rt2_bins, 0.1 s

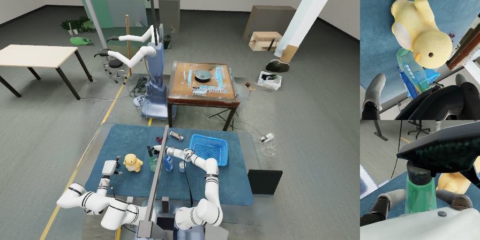R 406 149 205, -61 62 -49, 72 69 -1, 46, tips 0 92 126, -13 128 154, -14 80 84, -31 80 76, -48 86 70. L 334 377 220, 47 -58 -66, 86 15 49, 101, tips 20 63 143, 30 158 144, 27 79 93, 41 82 81, 57 89 63. Camera -101 -62 1304, 64 0 -77, 2 -100 2

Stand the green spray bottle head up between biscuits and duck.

0 128 128 128 128 128 128 56 128 121 135 128 138 129 128 128 128 128 128 128 128 128 128 128 128 128 128 128 128 0 128 128 128 128 128 128 128 128 128 128 128 128 128 128 128
